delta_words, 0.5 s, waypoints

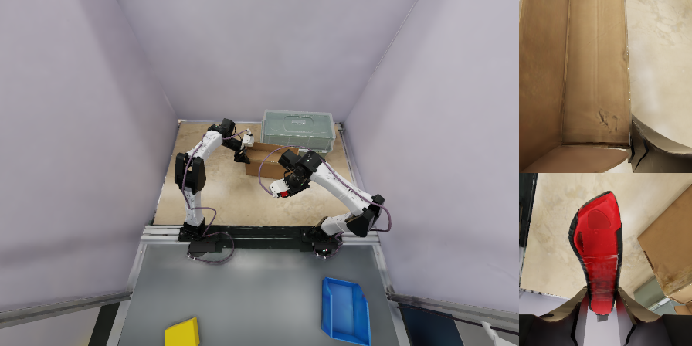R 186 764 342, -7 100 3, -46 -6 88, 33. L -37 820 536, 85 51 -14, -14 -2 -99, 62. Camera 978, 1 88 47, 100 -2 0

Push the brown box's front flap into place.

R right 64 down 12 near 26 tipnear 5 cw 28 close 33 L left 9 up 10 away 10 tipaway 8 ccw 3 tipright 2 close 41
